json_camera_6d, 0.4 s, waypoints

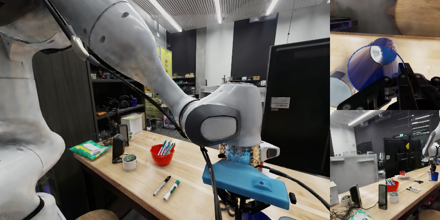R 193 278 347, 9 98 15, -83 -1 56, 4. Camera 473, -2 -98 -21
{"arm": {"position": [0.193, 0.278, 0.347], "rotation": [-0.554, 0.174, -0.814, -0.828, -0.009, 0.561], "gripper": 0.004}}

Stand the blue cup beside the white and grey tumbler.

{"arm": {"position": [0.201, 0.306, 0.351], "rotation": [-0.551, 0.184, -0.814, -0.827, 0.006, 0.562], "gripper": 0.000}}
